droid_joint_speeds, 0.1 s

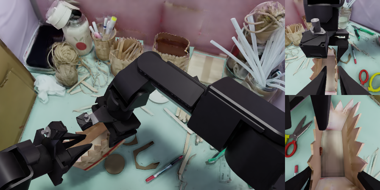R joints -60 3 76 -61 -38 77 41, 371 91 115, -32 34 -88, 72 69 0, 58. L joints -11 -15 1 124 30 -33 -55, 316 120 186, 64 -60 -47, -69 -72 -2, 22. Camera 105 -44 812, 49 8 -87, 17 -99 0

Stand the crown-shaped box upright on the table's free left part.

[-0.02, 0.00, 0.03, 0.00, 0.01, 0.00, -0.01, 0.47, -0.20, -0.07, 0.61, 0.29, -0.87, -0.17, 0.85, 0.76]
